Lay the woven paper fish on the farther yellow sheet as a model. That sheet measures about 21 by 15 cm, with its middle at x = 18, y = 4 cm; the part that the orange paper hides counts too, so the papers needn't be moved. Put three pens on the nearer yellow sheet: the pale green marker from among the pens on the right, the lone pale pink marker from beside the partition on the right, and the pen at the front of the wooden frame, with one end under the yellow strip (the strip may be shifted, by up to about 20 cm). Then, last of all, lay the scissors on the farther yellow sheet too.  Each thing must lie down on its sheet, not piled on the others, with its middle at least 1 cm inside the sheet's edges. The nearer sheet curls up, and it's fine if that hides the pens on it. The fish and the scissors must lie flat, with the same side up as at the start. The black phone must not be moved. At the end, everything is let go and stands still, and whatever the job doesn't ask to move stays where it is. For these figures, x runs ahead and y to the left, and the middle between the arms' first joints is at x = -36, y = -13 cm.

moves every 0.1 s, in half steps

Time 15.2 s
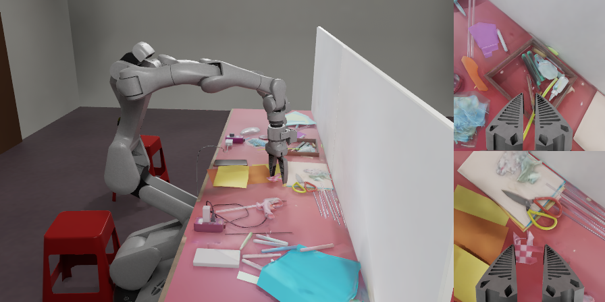C520 R552688677507600504551500414076e483578642 L580690805537592509556486418029e473579811

L506508502
L508508503
L508508503
L506508502e511490488
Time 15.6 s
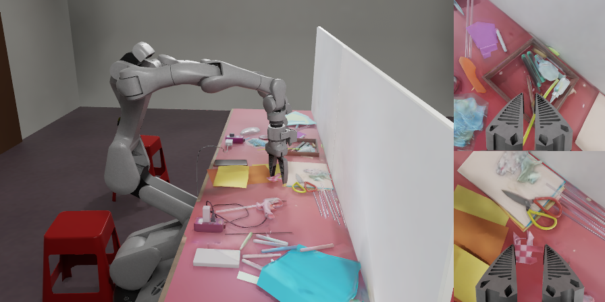C520 R552688676507600504551500414076e483578642 L581693805536593509556486418029e474580809

L507508500500498500500e511488488
L521490499
L518494499
L510504500
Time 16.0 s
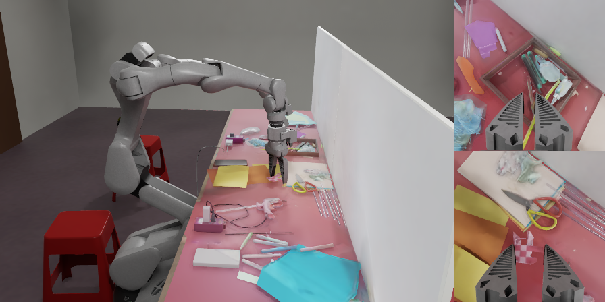C520 R552688676507600504551500414076e483578642 L583693806537592510556486419029e476579807

L509504502
L509506502
L506508502
L506508502
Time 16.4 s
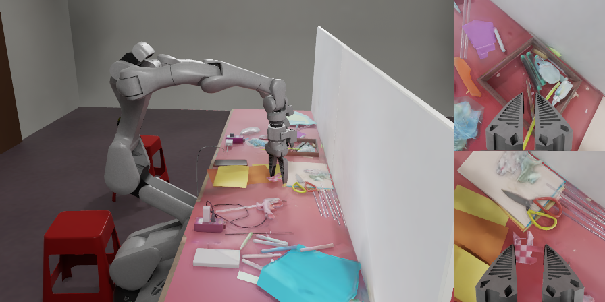C520 R552688676507600504551500414076e483578642 L584695806537592509556486419029e478579806

L504508501
L504508501
L503508500
L502508501
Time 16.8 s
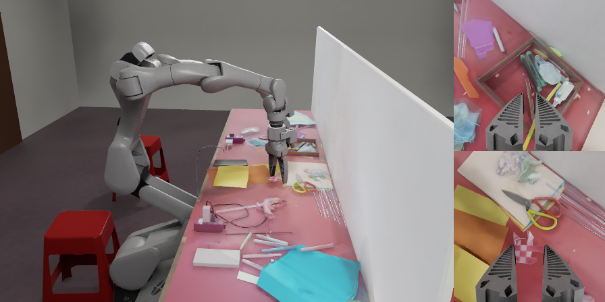C520 R552688676507600504551500414076e483578642 L585696806537592509556486419029e479580805

L502508501e507494490
L503508502e508492489
L500500500500500500500
L500500500
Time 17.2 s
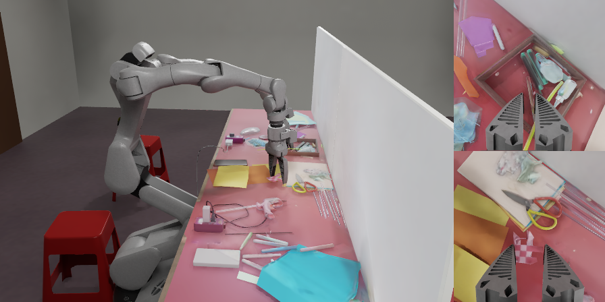C520 R552688676507600504551500414076e483578642 L584697806536593509556486418029e479579804

L503502502
L502498501
L500496503
L499496502
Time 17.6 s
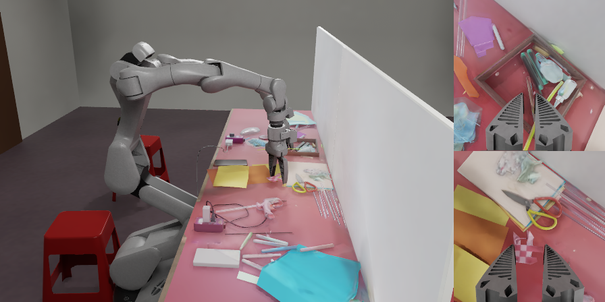C520 R552688676507600504551500414076e483578642 L584697806536593509556486418029e479579804

L499496502
hold
L502498501
L502498501
R494500518501500498490 L510496503
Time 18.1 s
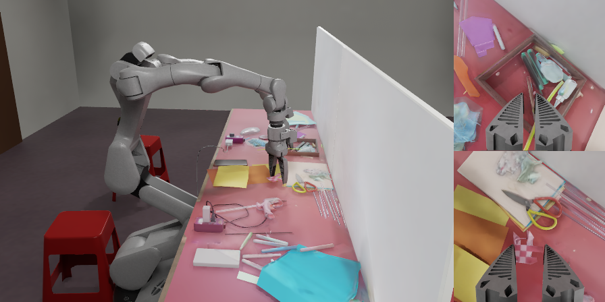C520 R552688677507600504551500414076e483578642 L584697807536593510556487418029e479579804

R488500539 L517496500500498497500
R485496576505498496490 L514498498
R485494599505496494490 L508498499
R481494611505496494490 L502500501500500500488
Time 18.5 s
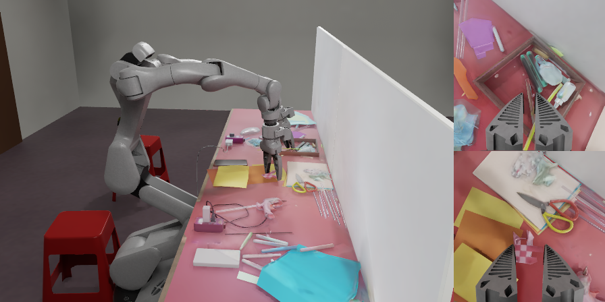C520 R547689691508599506552501414076e483577645 L586697807537592510557486419026e480579803

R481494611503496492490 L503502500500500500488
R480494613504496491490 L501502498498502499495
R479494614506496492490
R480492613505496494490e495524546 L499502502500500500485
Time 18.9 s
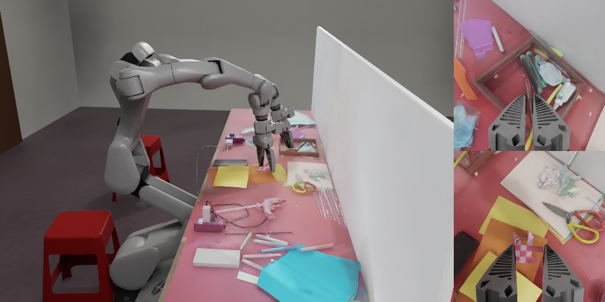C520 R543688713513599509554500416076e482578652 L586697807537592509556485419012e480580803

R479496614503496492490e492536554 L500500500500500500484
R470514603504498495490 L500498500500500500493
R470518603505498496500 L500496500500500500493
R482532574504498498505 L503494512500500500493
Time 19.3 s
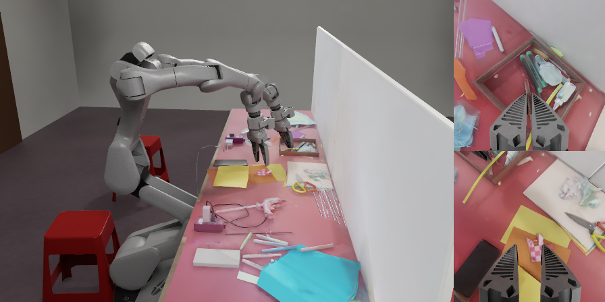C520 R539690731516598511555500417064e480584662 L586697807537592509556486419009e480580803

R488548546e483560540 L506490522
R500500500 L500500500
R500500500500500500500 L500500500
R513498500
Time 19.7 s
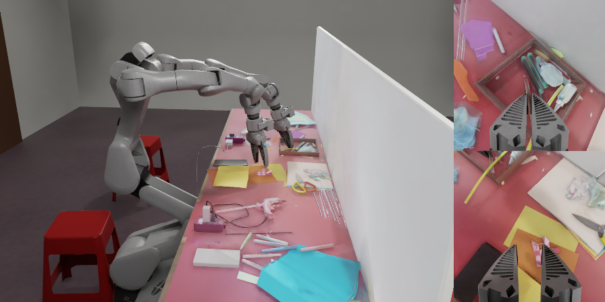C520 R539693734517598512556500417065e479588665 L586697808537592509556486419009e480579803

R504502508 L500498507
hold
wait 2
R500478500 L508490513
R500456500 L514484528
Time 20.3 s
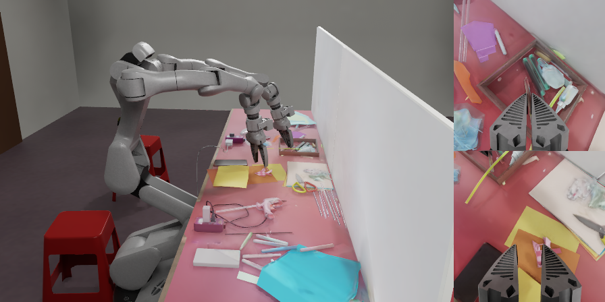C520 R538691735517598511556500417065e479588664 L586696811537592509556485419009e480578803

R509436462499490502517 L510444523
R515430421498478503517 L505408506
R525482414498478503520e512486451 L506412499
R525536431498484503513e504526475 L506436499
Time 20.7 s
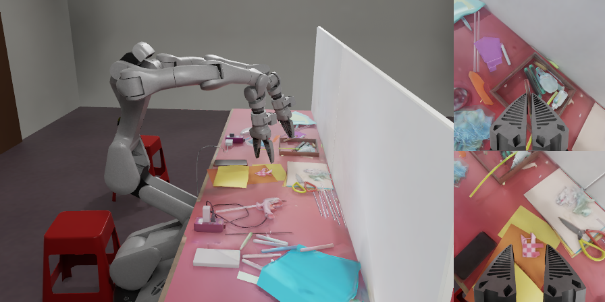C520 R542685722515598512567499426087e481582658 L587682813537592510556486419009e479573804

R505564466499492504507 L501470498
R499554494 L501488498
R502526507
R500508507
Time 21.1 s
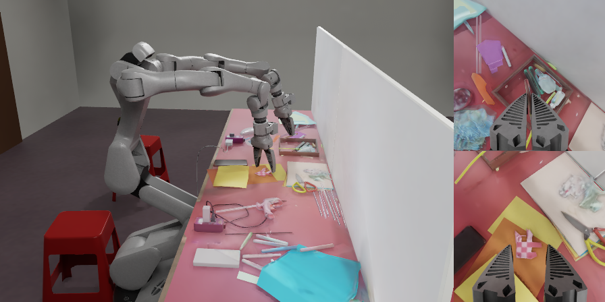C520 R542693719512599512569500427090e481587658 L588680813537592509556486419009e479572804

R502500504
hold
hold
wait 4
R502504501
